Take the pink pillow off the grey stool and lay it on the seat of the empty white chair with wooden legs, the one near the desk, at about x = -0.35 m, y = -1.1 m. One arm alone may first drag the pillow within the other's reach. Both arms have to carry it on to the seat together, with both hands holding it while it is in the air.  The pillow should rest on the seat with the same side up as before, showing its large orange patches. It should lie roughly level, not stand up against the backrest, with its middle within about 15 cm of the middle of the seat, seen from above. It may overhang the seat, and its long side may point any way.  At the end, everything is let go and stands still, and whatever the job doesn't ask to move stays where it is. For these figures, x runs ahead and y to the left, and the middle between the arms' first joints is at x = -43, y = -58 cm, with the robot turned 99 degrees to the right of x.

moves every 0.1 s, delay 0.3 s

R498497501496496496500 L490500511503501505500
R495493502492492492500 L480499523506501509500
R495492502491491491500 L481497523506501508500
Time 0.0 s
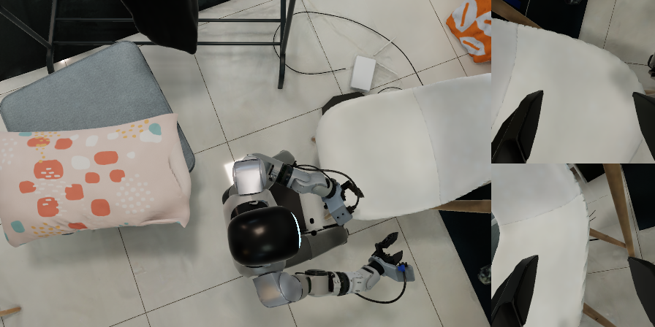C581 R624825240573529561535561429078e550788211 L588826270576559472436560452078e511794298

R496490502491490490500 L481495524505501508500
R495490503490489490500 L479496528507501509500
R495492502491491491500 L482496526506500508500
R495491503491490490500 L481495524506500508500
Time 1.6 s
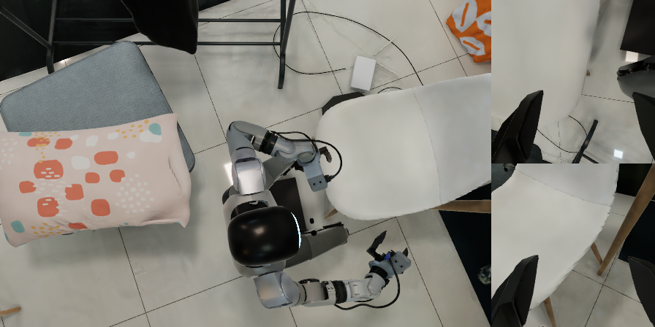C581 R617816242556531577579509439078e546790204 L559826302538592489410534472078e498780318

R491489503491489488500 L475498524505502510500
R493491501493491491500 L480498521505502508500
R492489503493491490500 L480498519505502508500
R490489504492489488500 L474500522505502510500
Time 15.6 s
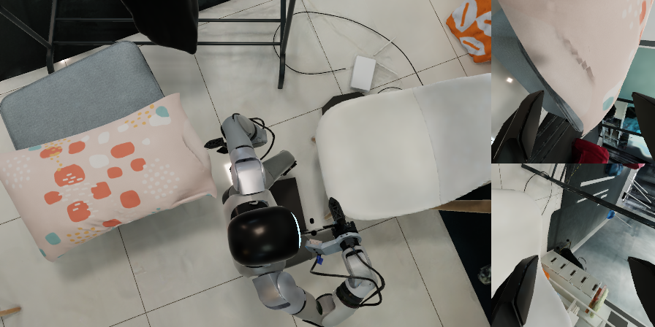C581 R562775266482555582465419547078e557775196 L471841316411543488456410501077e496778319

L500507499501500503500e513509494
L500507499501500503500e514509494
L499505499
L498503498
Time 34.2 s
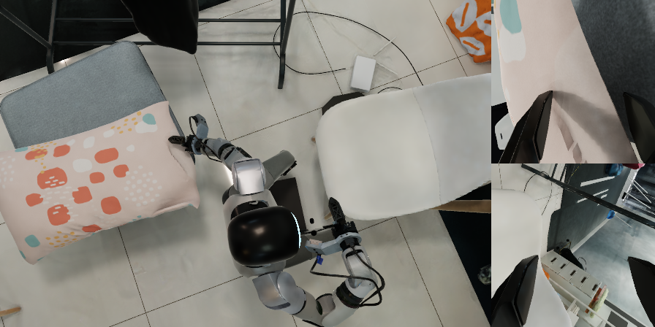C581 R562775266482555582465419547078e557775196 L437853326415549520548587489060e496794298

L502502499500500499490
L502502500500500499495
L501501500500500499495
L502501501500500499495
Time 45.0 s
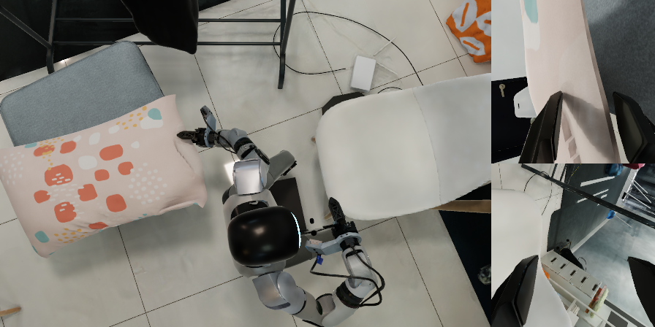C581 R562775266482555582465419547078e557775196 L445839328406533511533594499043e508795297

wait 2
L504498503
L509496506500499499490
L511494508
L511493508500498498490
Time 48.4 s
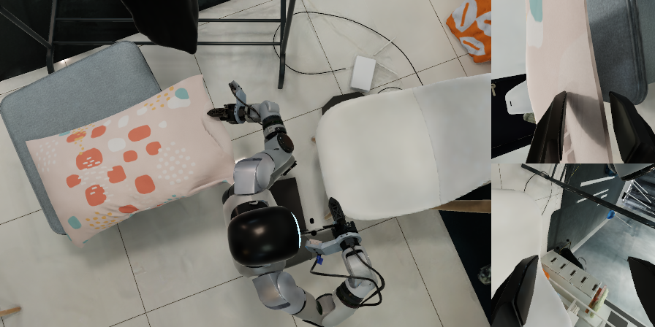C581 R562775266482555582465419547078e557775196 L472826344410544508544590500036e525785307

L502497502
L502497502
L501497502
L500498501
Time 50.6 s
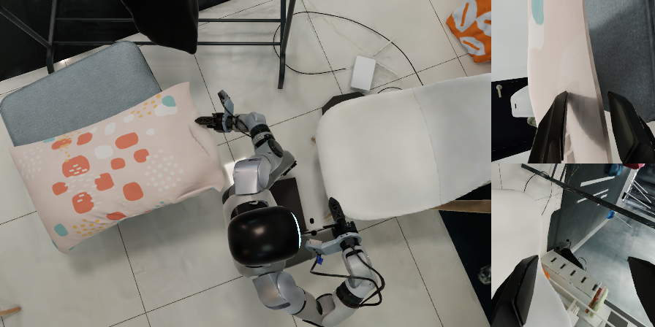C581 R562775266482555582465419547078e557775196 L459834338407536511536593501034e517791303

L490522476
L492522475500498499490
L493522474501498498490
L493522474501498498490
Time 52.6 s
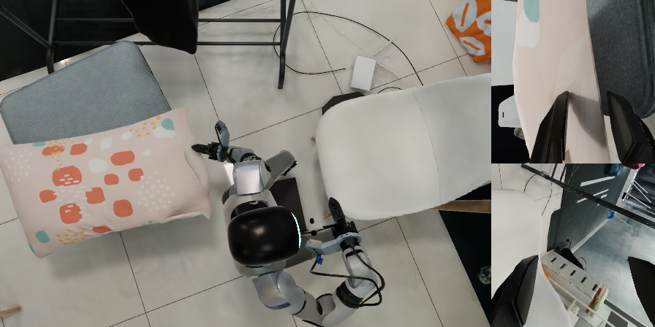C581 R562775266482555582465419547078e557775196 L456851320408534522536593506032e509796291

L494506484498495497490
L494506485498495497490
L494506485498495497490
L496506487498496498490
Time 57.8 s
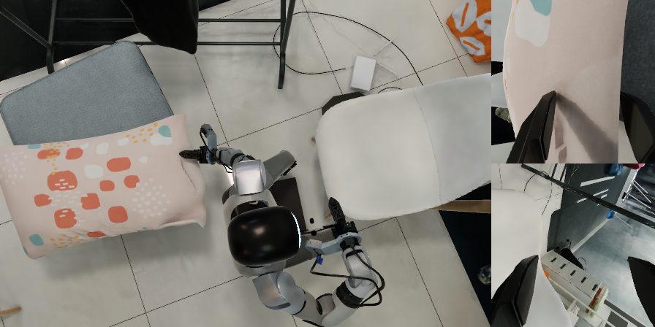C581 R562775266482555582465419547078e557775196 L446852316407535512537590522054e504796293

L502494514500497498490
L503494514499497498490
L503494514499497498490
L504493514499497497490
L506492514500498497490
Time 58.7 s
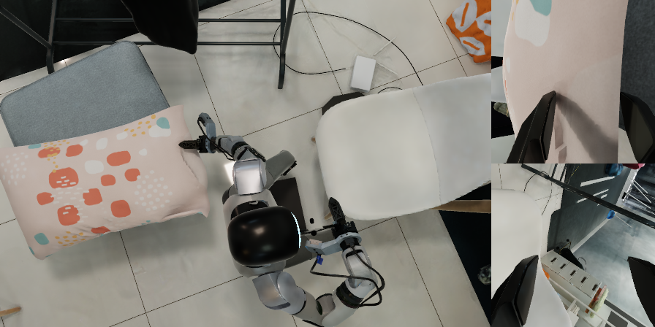C581 R562775266482555582465419547078e557775196 L447848324408540506540589523054e506795298

L510490513499499497490e506498503
L512490513
L512490514500499497490
L512489514500499497490
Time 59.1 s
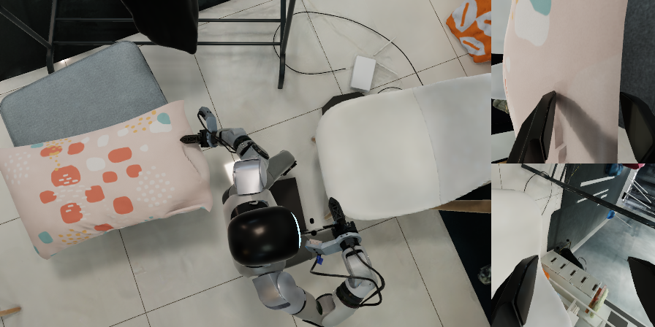C581 R562775266482555582465419547078e557775196 L449844327409542503542588523054e508794300

L511488514500499497490
L512489513500500497490
L512489513500500497490
L512489513500500497490
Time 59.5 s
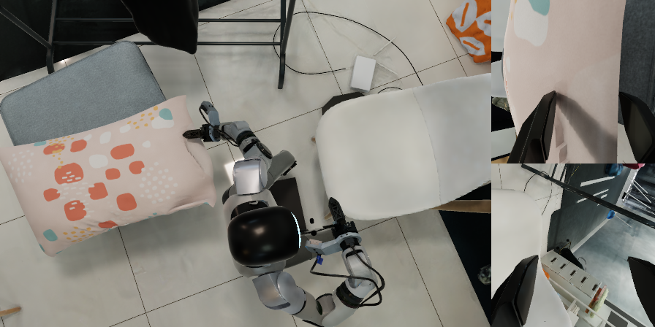C581 R562775266482555582465419547078e557775196 L452841331411545501544587523053e511793302

L512488515501499497490
L513488515
L513487515501500498490
L514487515501500498490
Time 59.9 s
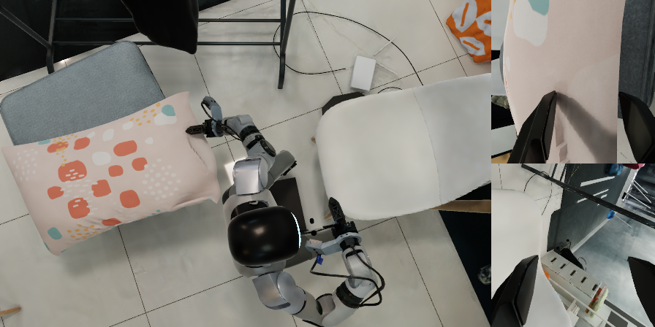C581 R562775266482555582465419547078e557775196 L455838333412548499547586522053e513791304

L513487515501500497490
L514487514
L514487513501501498490
L515488513501501498490
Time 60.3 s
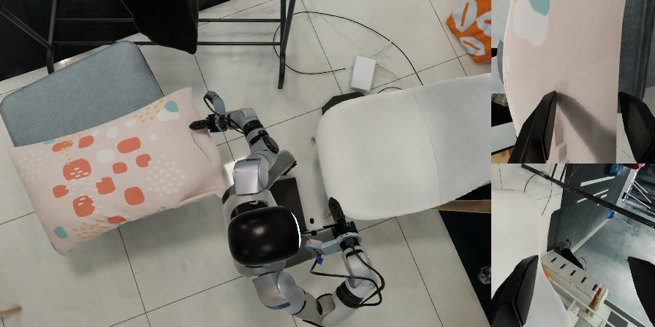C581 R562775266482555582465419547078e557775196 L458835337414551497549584523053e515789306

L515488513501501498490
L515488513501502498490
L516488512501502498490
L516488512501501498490
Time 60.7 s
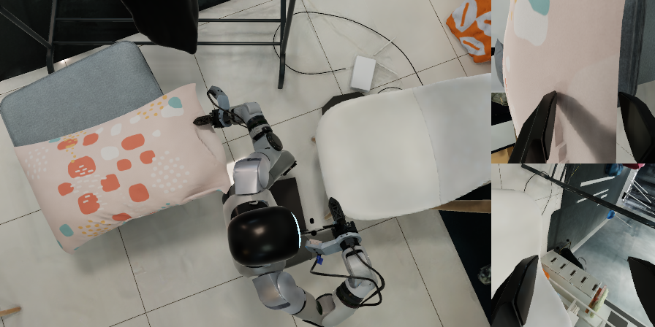C581 R562775266482555582465419547078e557775196 L462833339415553497551583522053e517788308

L516488512501501498490
L515488512
L514490510500502498490
L513490510
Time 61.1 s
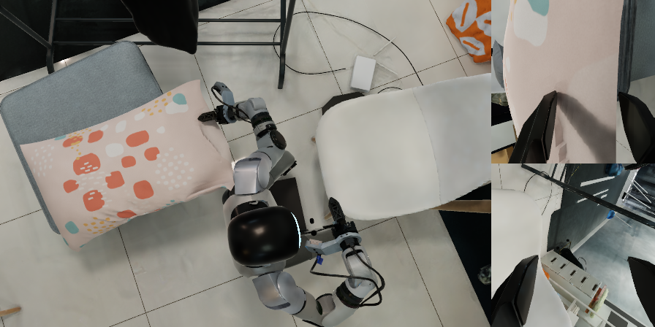C581 R562775266482555582465419547078e557775196 L467829342417555497553582522052e520785310

L509493508
L509493508
L509493508
L511492509501501499490
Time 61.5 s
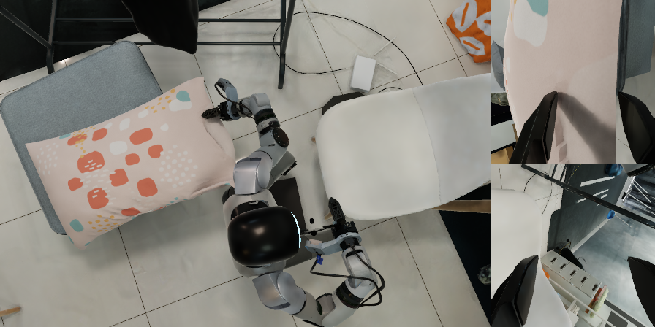C581 R562775266482555582465419547078e557775196 L470827343418557497555581521052e521784311

L510492509
L508493507
L506495506
L505495505
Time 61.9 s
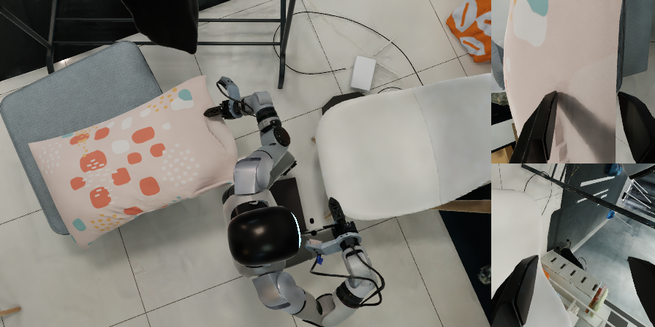C581 R562775266482555582465419547078e557775196 L471826344418558496556580521052e522783312

L505495505
L504495505
L504496505
L503496505
L502497503
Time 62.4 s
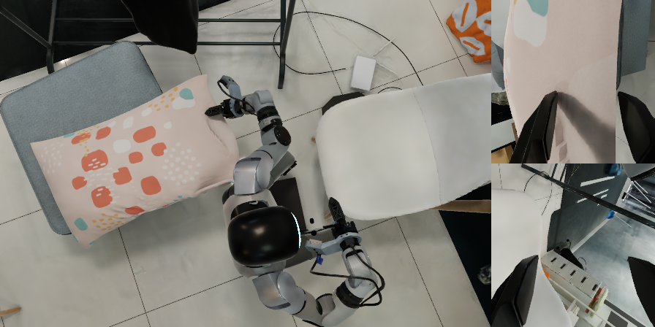C581 R562775266482555582465419547078e557775196 L472826344419558496556580521051e523782312

L501498502
hold
hold
hold
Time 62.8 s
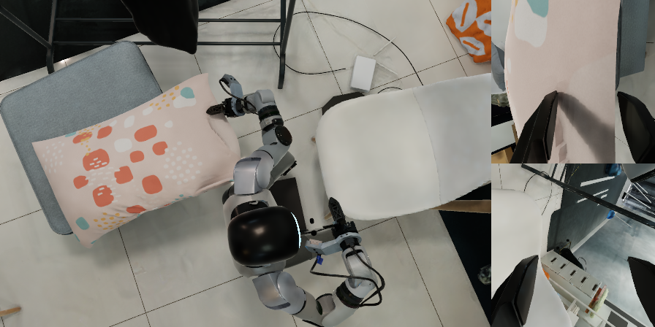C581 R562775266482555582465419547078e557775196 L473825345418558498556580521051e523782312

L505498502
L510496504500500499490
L514495505
L515495504499501498490
L515495504
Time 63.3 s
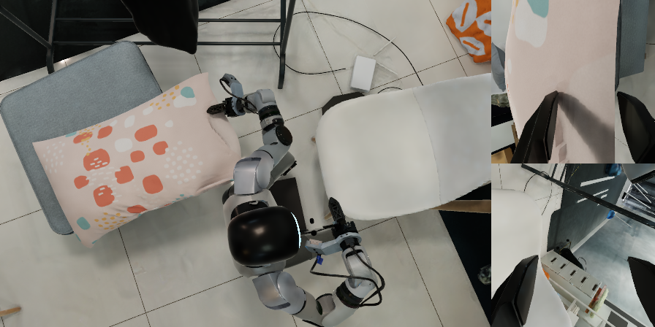C581 R562775266482555582465419547078e557775196 L475824346418558498556580522050e524781312

L515495504499501498490
L515495505
L516495505
L516495505499500498490
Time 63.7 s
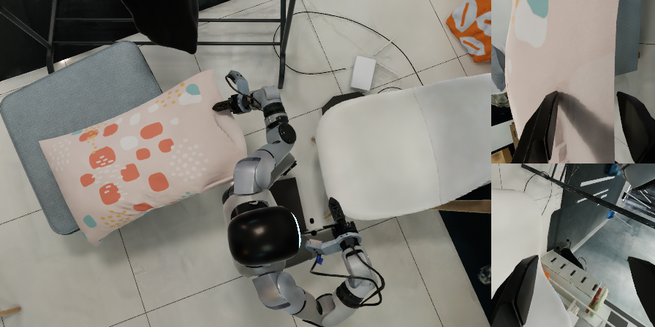C581 R562775266482555582465419547078e557775196 L480822348419559499558579522050e526778313

L515496504
L515496504
L516497503499501498490
L517496503
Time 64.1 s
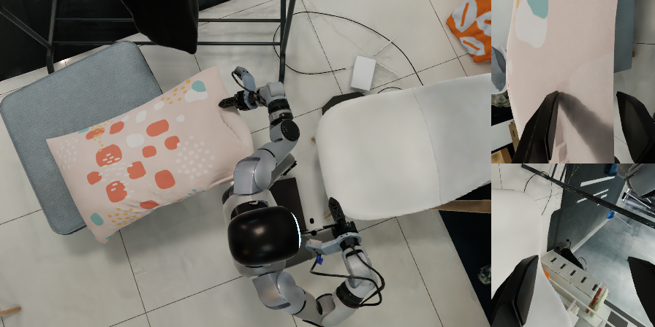C581 R562775266482555582465419547078e557775196 L485819350420560499559578522049e528775315

L517495503499501498490
L517495503499501497490
L517495503499502497490
L517495503499502497490
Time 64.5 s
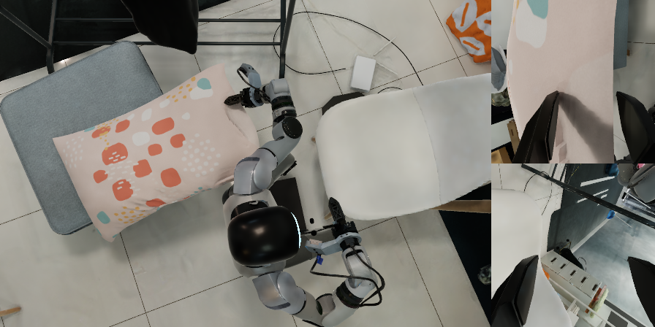C581 R562775266482555582465419547078e557775196 L490817352421562499560577522049e530772316

L518495503498502497490
L518495503499502498490
L518495502499502498490
L518495502499502498490
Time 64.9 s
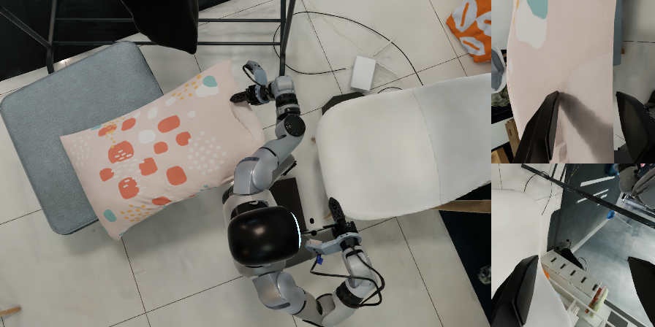C581 R562775266482555582465419547078e557775196 L494815353423564500562575522049e532769316

L518495503499501497490
L517495503499501497490
L516496502499502498490
L514498501498502498490
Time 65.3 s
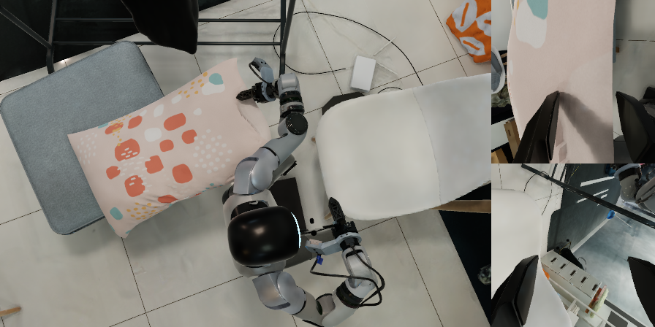C581 R562775266482555582465419547078e557775196 L499812354424565500564574521048e533766317

L510500501
L510500501
L512499500499502498490
L513498500499502498490
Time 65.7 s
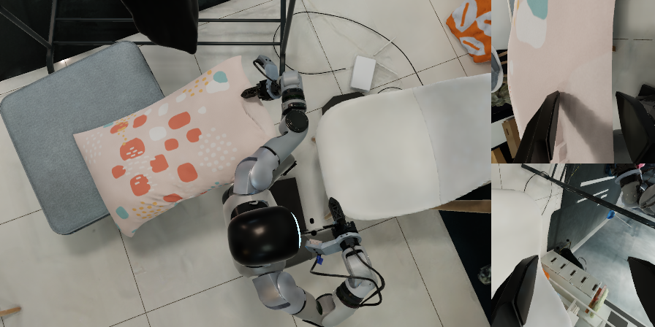C581 R562775266482555582465419547078e557775196 L502810355425566500565573522048e533763318

L512498500499502498490
L510500500499502498490
L507501500
L506501500
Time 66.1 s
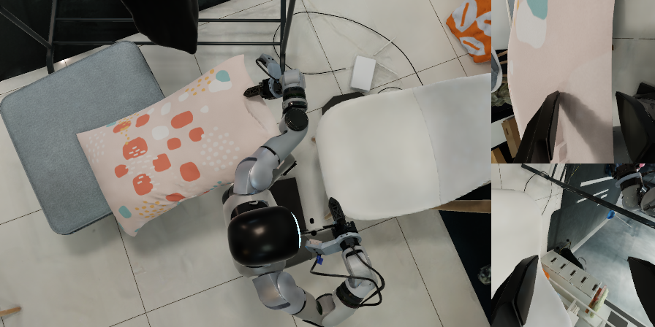C581 R562775266482555582465419547078e557775196 L504810355426567500565573521048e533762318

L506501500
L505501500
L505502500
L505502500
L504501500
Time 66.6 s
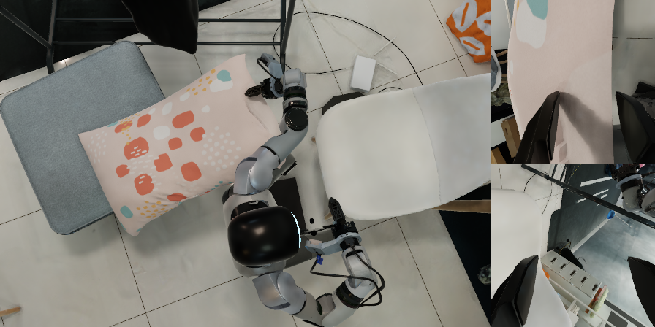C581 R562775266482555582465419547078e557775196 L505809355426567500566572521048e533761318

L502501500
hold
hold
hold
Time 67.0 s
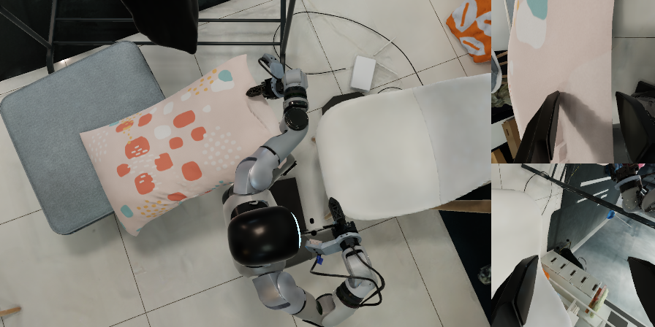C581 R562775266482555582465419547078e557775196 L506809355426568501566572520048e533761318

L504498501
L507496502501501499490
L510495503501502498490
L510495504502502498490
L510495505
L510494505502502499490
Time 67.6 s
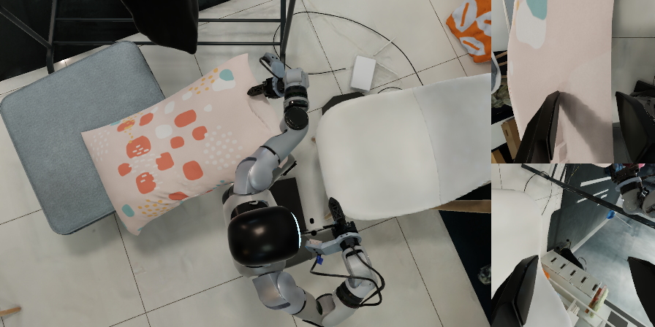C581 R562775266482555582465419547078e557775196 L508808356427569502567571520047e533760319

L511494505
L511494504502502498490
L511494504502502498490
L510494503
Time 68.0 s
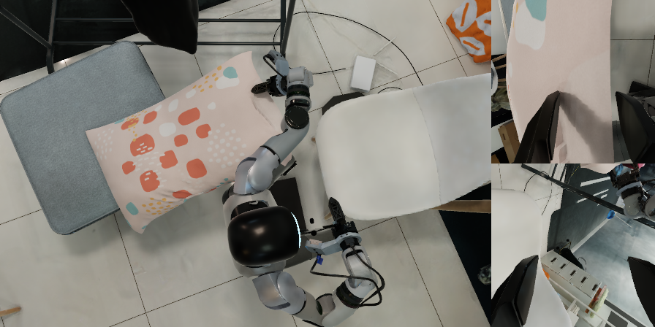C581 R562775266482555582465419547078e557775196 L511806357429570504569570520047e534759319

L510494504502501499490
L511494504502501498490
L512495504502502498490
L511495504502502498490
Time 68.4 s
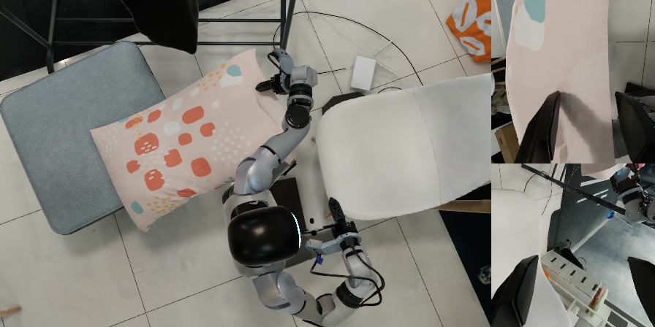C581 R562775266482555582465419547078e557775196 L514804359430571507570568520047e534757319

L509498502
L510497502500501497490
L511497503501501497490
L513496503501502497490
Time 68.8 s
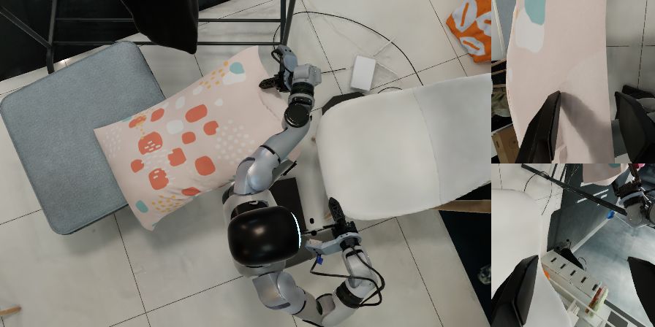C581 R562775266482555582465419547078e557775196 L517802360431571510571567521046e534756320

L513498501501502497490
L512498501500502497490
L509499500
L507501500
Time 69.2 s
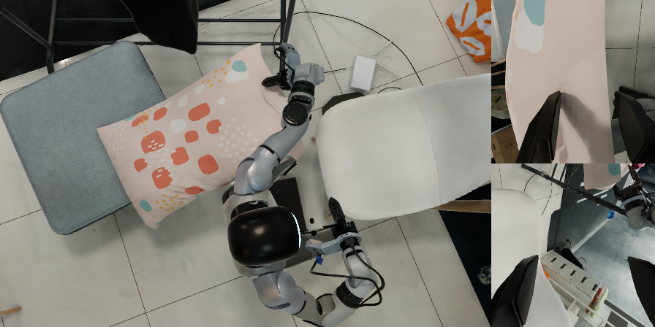C581 R562775266482555582465419547078e557775196 L519801361432572512572565522046e533755320

L505503499
L504503498
L504503498
L503502498
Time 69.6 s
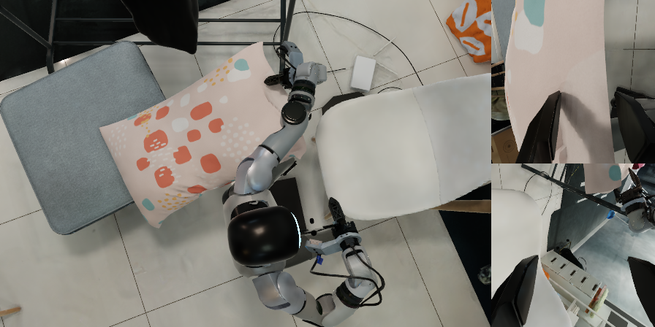C581 R562775266482555582465419547078e557775196 L520800362432573512573565522046e532754321

L502501500
L502501500
L502501499
L502501499
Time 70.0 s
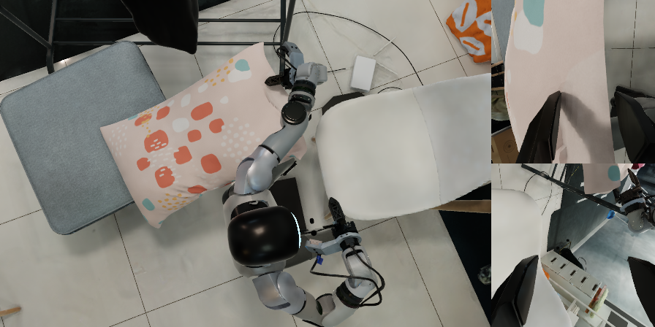C581 R562775266482555582465419547078e557775196 L521800362433573512574564521045e532754321

hold
hold
hold
R489504510500492498500
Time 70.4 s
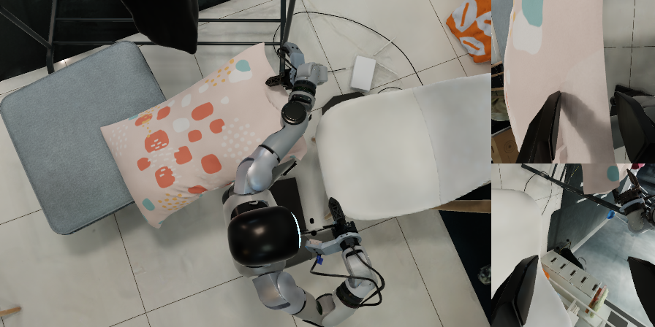C581 R562775266482555582465419547078e557775197 L521800361433574512574564520045e532754321

R479508520500485497500
R481509519499486497500
R481511519498486497500
R478512522499483496500
R481510519499486497500
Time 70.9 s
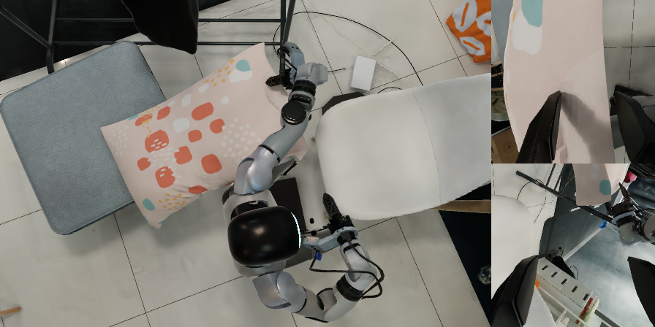C581 R557776271473554579458419541078e558776202 L522800361434574512574564520045e532754321

R483511516499487496500
R483510516499487496500
R481509519500486496500
R490508511499491497500
